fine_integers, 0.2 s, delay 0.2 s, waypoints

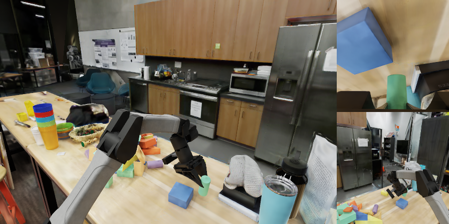R 414 -256 97, -9 -51 -86, 92 -36 12, 26. Camera -136 -382 556, 85 42 -33, 45 -89 1
41406,-25626,9732,22581,14840,-5191,2645

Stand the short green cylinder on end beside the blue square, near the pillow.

40185,-26840,8293,22116,15420,-6748,1953
